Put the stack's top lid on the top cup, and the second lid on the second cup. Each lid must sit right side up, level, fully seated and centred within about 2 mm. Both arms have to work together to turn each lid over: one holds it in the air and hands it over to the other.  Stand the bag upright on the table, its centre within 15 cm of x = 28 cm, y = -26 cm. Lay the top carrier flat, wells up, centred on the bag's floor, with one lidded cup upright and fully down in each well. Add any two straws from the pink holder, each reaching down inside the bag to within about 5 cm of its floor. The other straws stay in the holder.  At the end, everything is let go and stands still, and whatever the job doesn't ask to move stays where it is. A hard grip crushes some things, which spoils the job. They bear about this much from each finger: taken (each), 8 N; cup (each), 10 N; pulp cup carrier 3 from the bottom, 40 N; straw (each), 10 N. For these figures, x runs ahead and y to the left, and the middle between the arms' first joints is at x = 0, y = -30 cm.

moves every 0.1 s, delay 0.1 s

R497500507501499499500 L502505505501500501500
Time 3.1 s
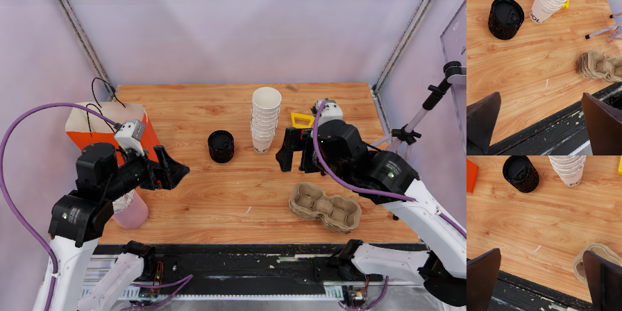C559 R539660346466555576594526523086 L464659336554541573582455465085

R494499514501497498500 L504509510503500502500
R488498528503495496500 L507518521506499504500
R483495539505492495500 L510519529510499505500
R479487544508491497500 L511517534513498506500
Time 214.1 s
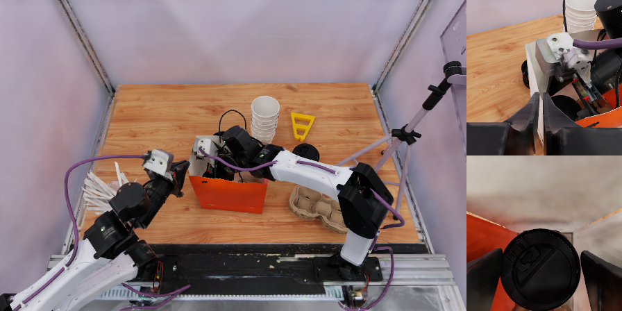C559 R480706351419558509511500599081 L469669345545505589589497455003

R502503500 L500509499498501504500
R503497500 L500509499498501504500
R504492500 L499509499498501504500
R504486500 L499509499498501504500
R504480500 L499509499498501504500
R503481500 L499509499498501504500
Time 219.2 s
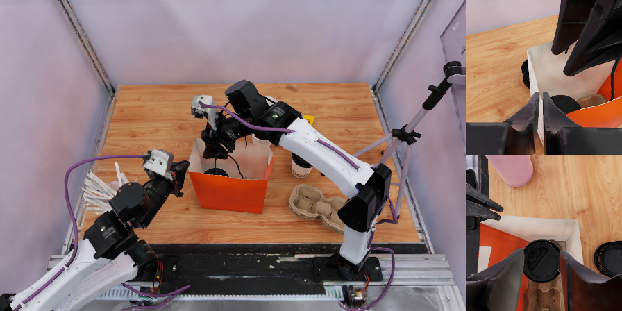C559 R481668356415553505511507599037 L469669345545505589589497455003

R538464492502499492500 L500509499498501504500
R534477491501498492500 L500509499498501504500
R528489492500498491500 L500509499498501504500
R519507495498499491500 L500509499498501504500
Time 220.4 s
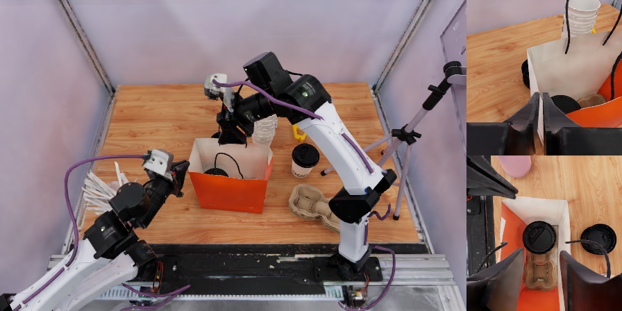C559 R492653355418558507510502599037 L469669345545505589589497455003

L500509499498501504500
L500509499498501504500
L500509499498501504500
L500509499498501504500
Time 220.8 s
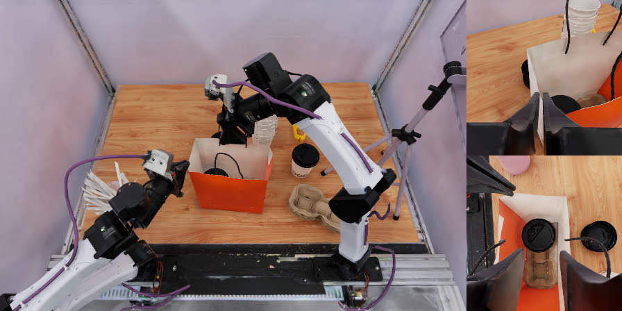C559 R493653355419558507510502599037 L469669345545505589589497455003

R500497500 L500509499498501504500
R500497500 L500509499498501504500
R500497499 L500509499498501504500
R500497500 L500509499498501504500
R500497500 L500509499498501504500
R508497499500501500500 L500509499498501504500
R516497498500502499500 L500509499498501504500
R530499495499505498500 L500509499498501504500
R542498491499506497500 L500509499498501504500
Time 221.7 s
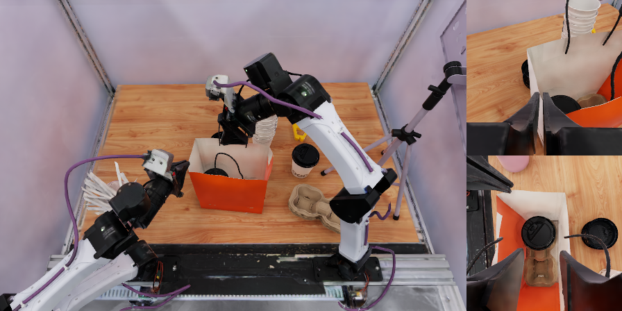C559 R495655356420560508513504599037 L469669345545505589589497455003

R548495487499507497500 L500509499498501504500
R547494486501507498500 L500509499498501504500
R546501484499507497500 L500509499498501504500
R545509482498507495500 L500509499498501504500
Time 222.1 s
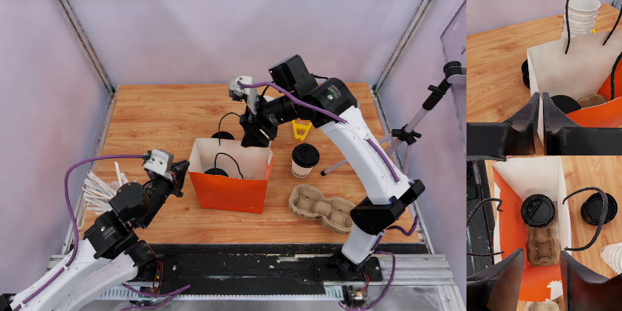C559 R508654353423562513520505598037 L469669345545505589589497455003

R532507488498505496500 L500509499498501504500
R532510486498505496500 L500509499498501504500
R533513484497505496500 L500509499498501504500
R539518480496506495500 L500509499498501504500
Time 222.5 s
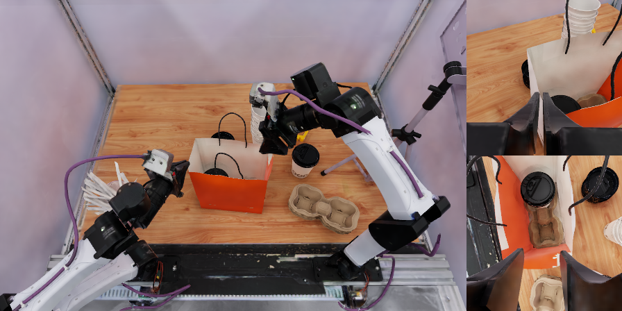C559 R520657349426565517527506596037 L469669345545505589589497455003

R531510484499505497500 L500509499498501504500
R530512486498505496500 L500509499498501504500
R532518489497507495500 L500509499498501504500
R538527490495509494500 L500509499498501504500
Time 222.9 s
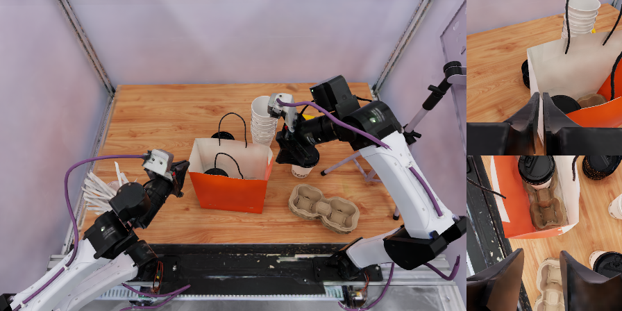C559 R531661344429567521534507594037 L469669345545505589589497455003

R530522492496507495500 L500509499498501504500
R525518504496507494500 L500509499498501504500
R521517517496508494500 L500509499498501504500
R525524528494511492500 L500509499498501504500
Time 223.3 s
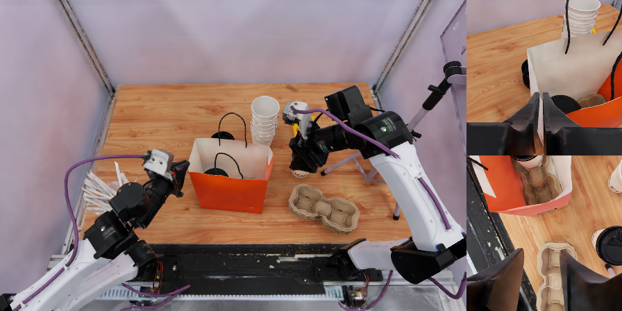C559 R539666344434571525543508590037 L469669345545505589589497455003

R519522522494509493500 L500509499498501504500
R516521525494507493500 L500509499498501504500
R514519530495507494500 L500509499498501504500
R516519539495508494500 L500509499498501504500
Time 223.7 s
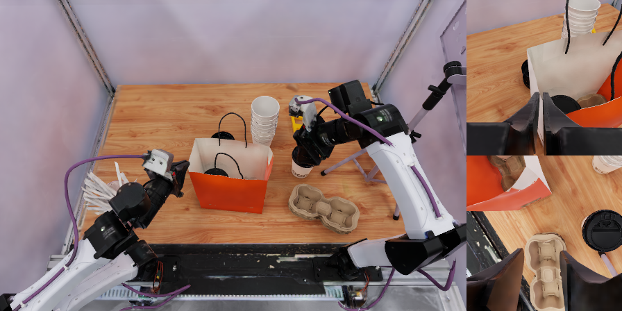C559 R546672352442576528553510584037 L469669345545505589589497455003

R513513534497507495500 L500509499498501504500
R514509534499506496500 L500509499498501504500
R515508534500506496500 L500509499498501504500
R520510540500508496500 L500509499498501504500
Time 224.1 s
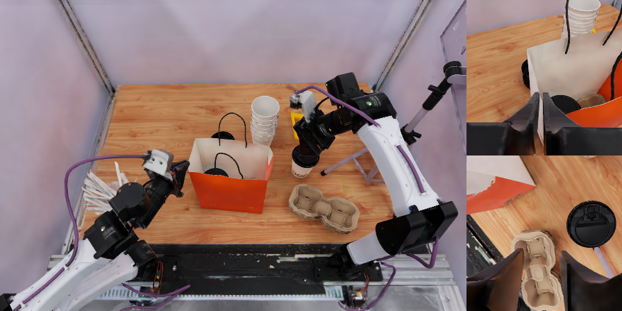C559 R550677361448581528560512579037 L469669345545505589589497455003

R515510534499506496500 L500509499498501504500
R515515532498508495500 L500509499498501504500
R516517531497510494500 L500509499498501504500
R518519532497512493500 L500509499498501504500
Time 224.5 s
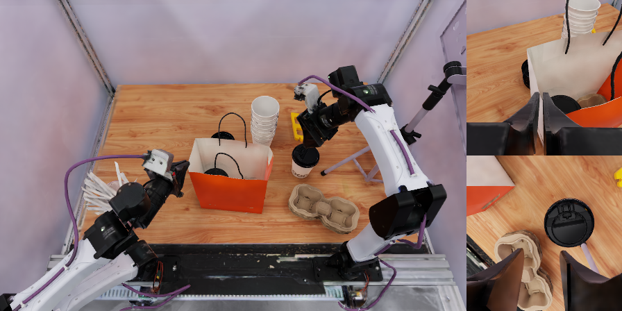C559 R555682370454584528566512574037 L469669345545505589589497455003

R516525529494517492540 L500509499498501504500
R513527524493519491540 L500509499498501504500
R507519517495516493536 L500509499498501504500
R503519511495517493511 L500509499498501504500
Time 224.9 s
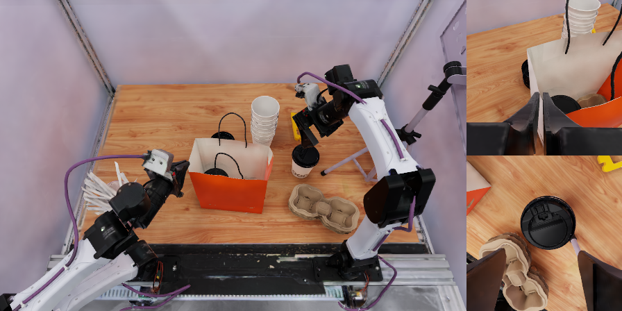C559 R561691377466590528578510562078 L469669345545505589589497455003

R499518506495518493507 L500509499498501504500
R496519503494516493500 L500509499498501504500
R495522500494515493500 L500509499498501504500
R496523499494514493500 L500509499498501504500
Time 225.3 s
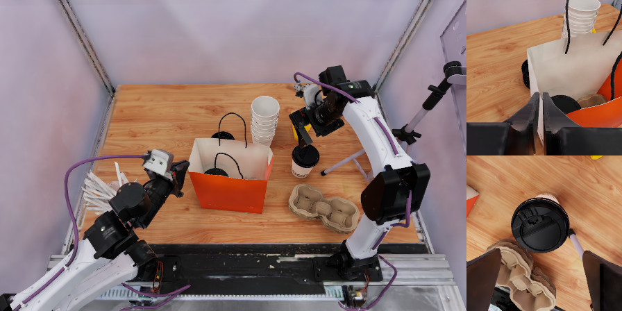C559 R560694378474592529585507552085 L469669345545505589589497455003

R497521498495513493500 L500509499498501504500
R497517499496512494500 L500509499498501504500
R497516500497511495500 L500509499498501504500
R497516500497511495500 L500509499498501504500
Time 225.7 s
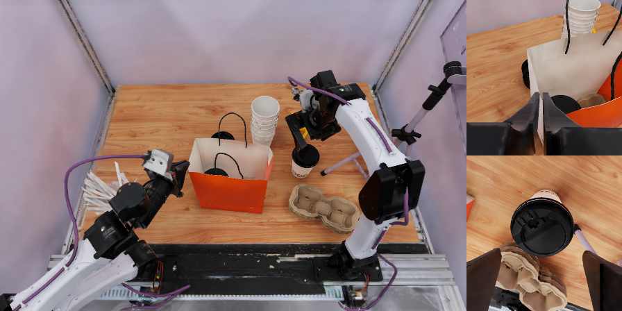C559 R560698377483594529591504541085 L469669345545505589589497455003

R497517499497510494500 L500509499498501504500
R496515499497508495500 L500509499498501504500
R497512500497506496500 L500509499498501504500
R498510501498504498500 L500509499498501504500
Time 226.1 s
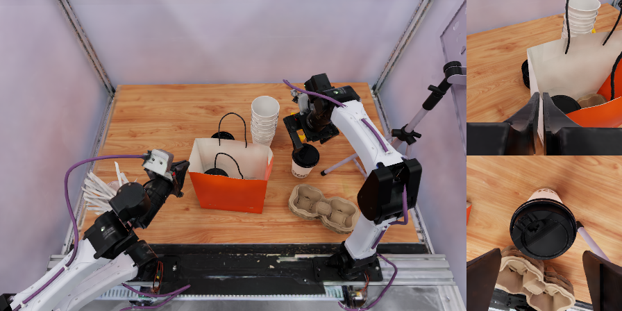C559 R559700377488595528593501536085 L469669345545505589589497455003

R499508501498503498500 L500509499498501504500
R499507501498502498500 L500509499498501504500
R499507500498502498500 L500509499498501504500
R498506500 L500509499498501504500
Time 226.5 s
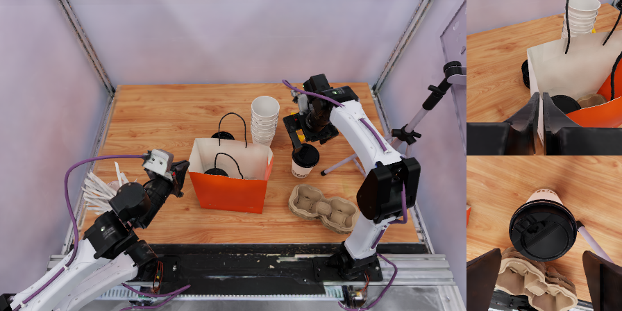C559 R559701377490596528594500533085 L469669345545505589589497455003

R498504499 L500509499498501504500
L500509499498501504500
L500509499498501504500
L500509499498501504500
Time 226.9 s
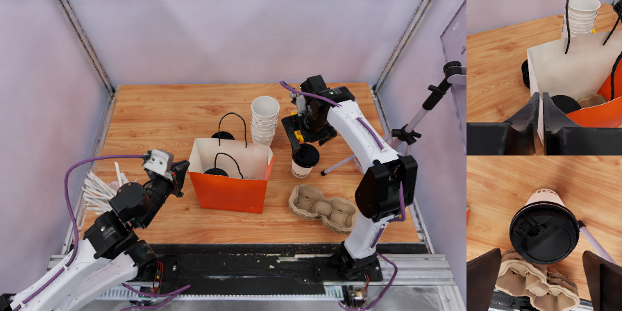C559 R559702377491596527595500532085 L469669345545505589589497455003

L500509499498501504500
L500509499498501504500
L500509499498501504500
L500509499498501504500
L500509499498501504500
R502505499 L500509499498501504500
R503509497 L500509499498501504500
R504509497 L500509499498501504500
R503505499 L500509499498501504500
